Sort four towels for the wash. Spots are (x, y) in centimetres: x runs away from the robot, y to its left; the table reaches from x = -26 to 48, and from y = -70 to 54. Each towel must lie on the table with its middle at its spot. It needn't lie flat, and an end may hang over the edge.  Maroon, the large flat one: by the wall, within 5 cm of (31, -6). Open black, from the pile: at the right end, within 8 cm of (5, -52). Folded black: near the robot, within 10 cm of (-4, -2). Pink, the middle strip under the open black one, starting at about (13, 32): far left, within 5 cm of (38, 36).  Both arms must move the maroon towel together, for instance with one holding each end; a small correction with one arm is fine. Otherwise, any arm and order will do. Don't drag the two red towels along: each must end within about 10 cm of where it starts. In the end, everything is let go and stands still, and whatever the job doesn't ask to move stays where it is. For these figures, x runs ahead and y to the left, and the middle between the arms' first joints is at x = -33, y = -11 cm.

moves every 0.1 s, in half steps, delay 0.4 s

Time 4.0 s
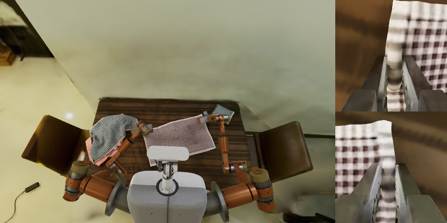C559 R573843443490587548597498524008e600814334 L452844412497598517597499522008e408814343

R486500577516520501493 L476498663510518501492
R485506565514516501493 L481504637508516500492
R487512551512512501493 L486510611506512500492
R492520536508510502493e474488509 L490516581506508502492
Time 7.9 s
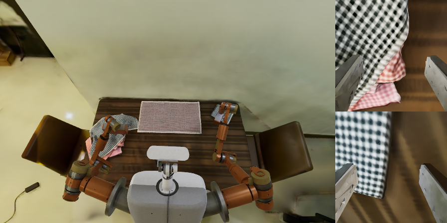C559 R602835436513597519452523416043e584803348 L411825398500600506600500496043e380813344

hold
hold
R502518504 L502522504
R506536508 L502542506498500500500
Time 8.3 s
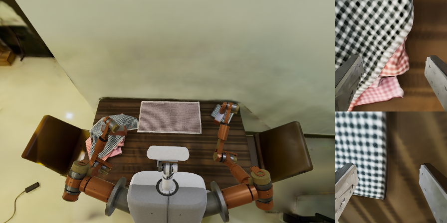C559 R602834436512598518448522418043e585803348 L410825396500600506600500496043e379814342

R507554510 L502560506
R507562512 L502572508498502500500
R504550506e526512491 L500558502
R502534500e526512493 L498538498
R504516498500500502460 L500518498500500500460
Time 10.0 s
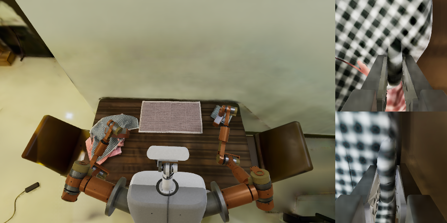C559 R604849438511598519448522418009e589806345 L410841398501600505600499495008e376816335

R476468431496498502492 L496470508
R463480396494496504493 L496462508
R456494380492496506492 L495458510
R453498376492494506492e492538418 L495456510
R455500376492494506493e496536414 L495456512
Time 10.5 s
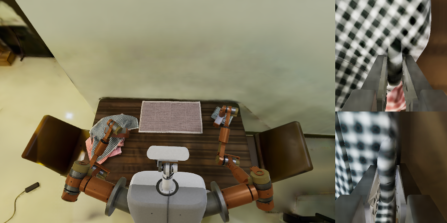C559 R602843431511598517447520418009e588808341 L410838399500600504600500495008e376815337

R457500376492494506492 L495458512
R453498376494494506493 L495458514
R450500378492494506493 L495456514
R436500385492494506493 L493454516502500500492
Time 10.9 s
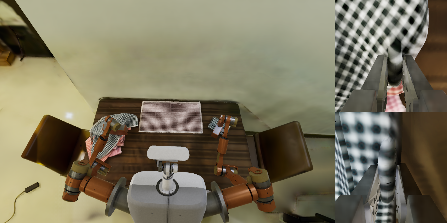C559 R592842405506599512450514415009e584815325 L409829400500600504600500495008e378813343

R424500392492494506493e492512422 L493454518504500500492
R409500407494490506493e496510430 L491448524506500500492
R402502419498484504493 L489442529508502500492
R387502438500482504493 L490438531508502500492
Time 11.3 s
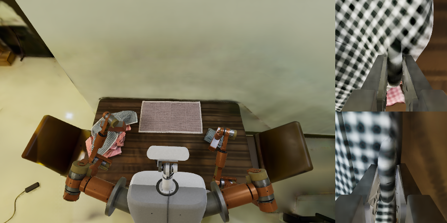C559 R583842383501600508453508412009e581819309 L408822403500600505600500495008e379810350

R379502450502484504493e474496459 L490438533508500500492
R374500467504484504493e479496481 L496436534508502500492
R373502475502482502493 L502436532510504499492
R371500479502484502493 L508438532510508499492
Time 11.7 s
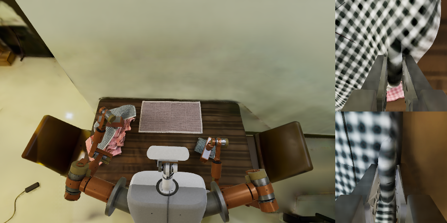C559 R560842362496600505462503408009e575820294 L405809409501600510600500495008e380804359

R371500479502484504493e464488506 L510438532510510499492
R371500479502484504493e471490516 L514438529510510497492
R373500481504484504493 L518438529508512498492
R369498481504484504493 L520440529508512500492e496452540
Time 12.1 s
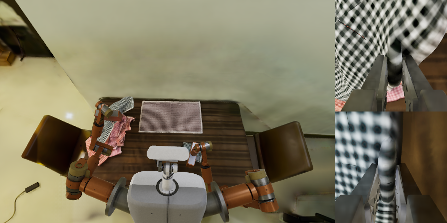C559 R533843356494600506473504404009e568818290 L405796415502599516600500492008e382797369

R371500481502484502493e479488559 L519442527510510499492e490452539
R393506486502486502493e491492567 L513450523508508500492
R413510491502490502493 L511458519506508498492
R438518493 L509470514504506498492
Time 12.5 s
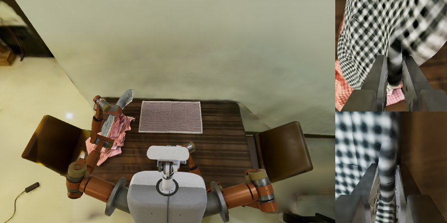C559 R506843352490599507484506402009e561815293 L409783421504597522599500483008e384789377

R452520493e496494530 L507480510
R476512497e501498520 L504490504e486488507
R494502500 Le484494501
hold
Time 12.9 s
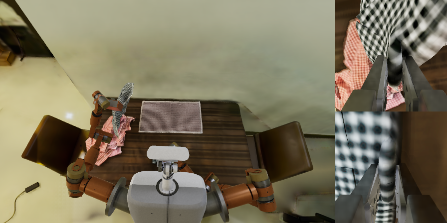C559 R488845349489599507490506401009e557813301 L411775425506596526598500479008e383782382

hold
hold
hold
hold
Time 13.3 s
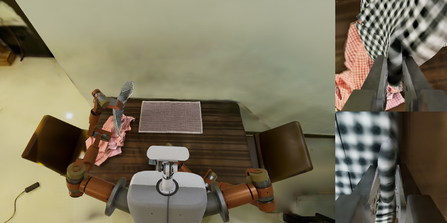C559 R483847348488599507491506401009e556812304 L412773426506596526598499478008e382780383

hold
hold
R500500500500500500525
R500500500500500500525
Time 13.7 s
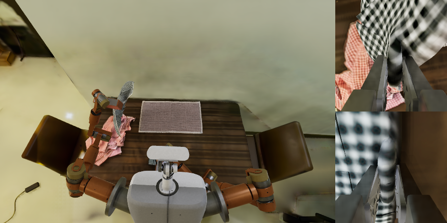C559 R483847348488599507491506401009e556812304 L412773426506596526598499478008e382780383

R500500500500500500512
hold
hold
hold
R510478497
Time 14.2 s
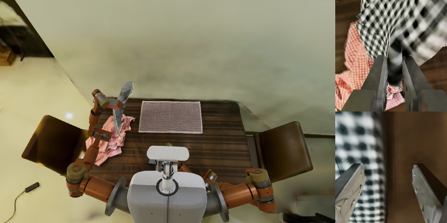C559 R483847348488599507491506401033e556812304 L412773426506596526598499478008e382780383

R522454495
R550430505502496498500
R573416516502492498500e523502551 Le482494499
R592438541504482496500e546506572 Le476494499
R605464563506472492500
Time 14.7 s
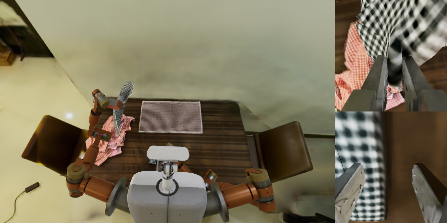C559 R485842347488599507491506401033e558812306 L412773426506596526598499478008e381780383

R612476572507472490500
R612476574508472492500
R612476572506472492500
R612476572506474492500e567496551 Le476492499
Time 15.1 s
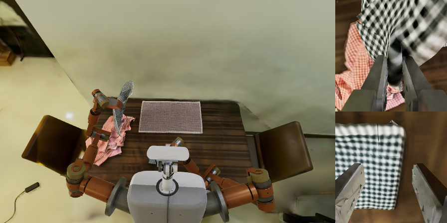C559 R504829355491599508505509400033e565813317 L411773426506596526598500478008e380779384

R612476574506474492500e564496543 Le474492499
R612478570506472492500
R614478568508472492500 L526500497502514504492
R616476566508472492500 L552498493504528506492
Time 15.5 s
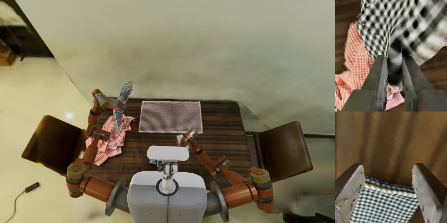C559 R527824370495599512527513405033e581813332 L412773426507596526598499478008e379779384

R621478556505472490500e579490524 L587496487504546508492
R627478545505472490500e579494510 L613494482505560510492
R628482529505478490500 L627494479505566510492
R631482523507486488500 L629494479507566512492
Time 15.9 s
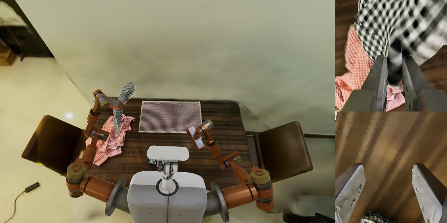C559 R551820384498599515548514413033e598811341 L416773425507596527595502469008e380777385

R633484511507488486500 L629496479507566512492
R634484501507490486500e597494475 L629496479505566512492
R634486491507490488500e594494461 L629496475505564512492
R633488485507490488500 L629498473505564512492
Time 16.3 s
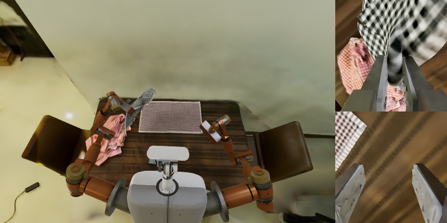C559 R577815392504598520563513424033e617808343 L442772421511596527569512429008e391773388

R635488483505490486500 L627500473507562510492
R633488483505490486500 L627502471508558508492
R633488483507490488500 L627504469512552505492e574480494
R633488483507490488500 L626504467516546503492e573486488
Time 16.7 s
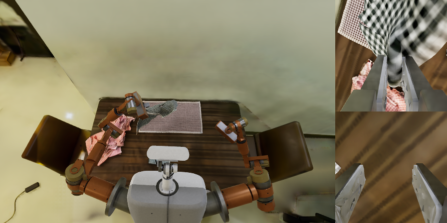C559 R605812390511596526571511430033e639806336 L469771417515596524525520405008e406767391

R635488481505490486500 L626508465518544501492
R633488481505490486500 L624508465518544501492
R631488481505490486500 L624510463516544501492
R627490479505490486500 L622510464516542501492
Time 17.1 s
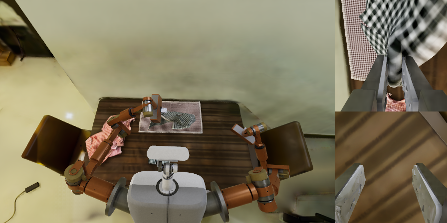C559 R633809387518593532577507437033e663799321 L497771411521594527485530406008e421761391

R597494483503492490500e543460410 L622510464516542501492
R569496486502496494500 L624512461516544501492
R534498494 L622512462516542503492
R510502497 L622512464516542503492e555454483
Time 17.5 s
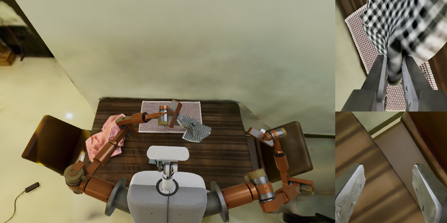C559 R661806384524589539583502444033e680790301 L523772404530590531455542421008e435757387

R500500500 L622512464516544501492e553450483
L620512466516544501492
L618528464518548501492
Re510488495 L614542464518552501492
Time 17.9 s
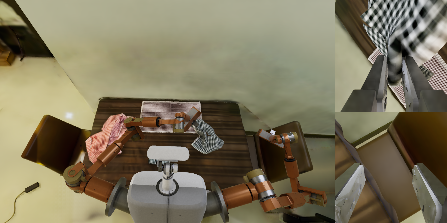C559 R670805383526588540583500445033e685785290 L551773396539586532432551447008e449751382

Re510486495 L591570469510530499492e536496470
L571590472504510494492e527510471
L541606482500502494492
L519618487498500494492
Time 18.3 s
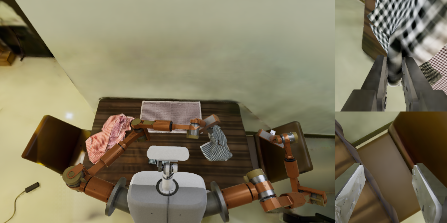C559 R669806383526588540584500445033e685785290 L577778388550582527418555485009e460746376

L508622492498498494492
L502624492498498494492
L498608494e487540491
Re510486495 L494594496e490526495
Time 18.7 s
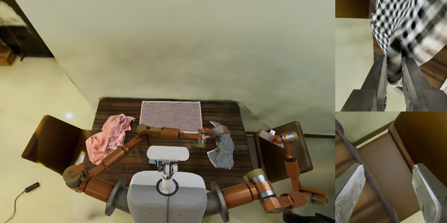C559 R669805383526588540584500446033e686784290 L588794383555579527419559492009e465750370

Re512486495 L494584500498498498492
L492586498
L490586499498498496492
L488584501
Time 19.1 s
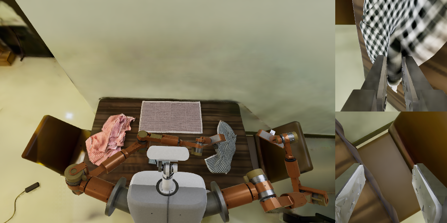C559 R669806383526588540584500445033e686783290 L589818381558577527421561493009e463763365

L488576499e494520492
L490566501e498512494
L492540504498498498528
Re506490496 L492520504498496498528
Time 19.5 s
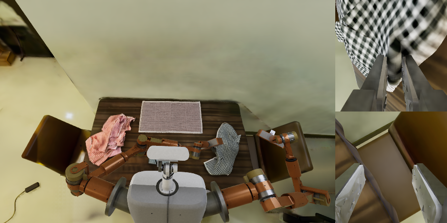C559 R669805383526588540584500445033e687782290 L589833380560575528423563494009e462769362

Re506490498 L492512504496496500515
L492510504
L492508504
L492510506
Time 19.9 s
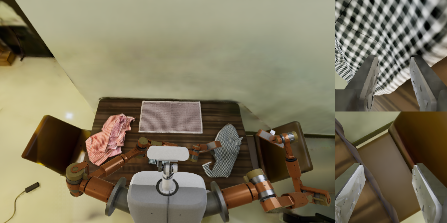C559 R669805383526588540584500445033e687782290 L589840380560575528423564493029e462772360

L494506504
L496504500
hold
hold
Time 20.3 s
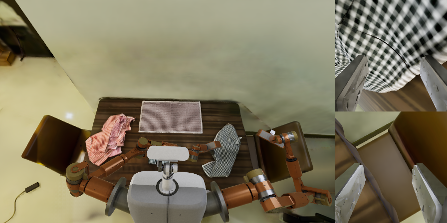C559 R669805383526588540584500445033e688781289 L588841380560575528423564492036e461772360

hold
hold
hold
hold
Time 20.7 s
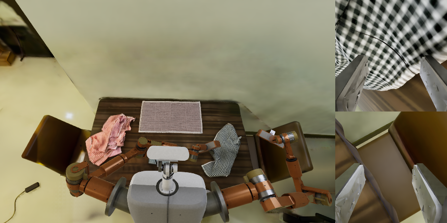C559 R669805383526588540584500445033e688781289 L588842380559575528423564491036e461772360

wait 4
L496474500
L490450497
L466420502496494500500
L442404507492488500500
L409426525482472503500
L386456534474458503500e427492558
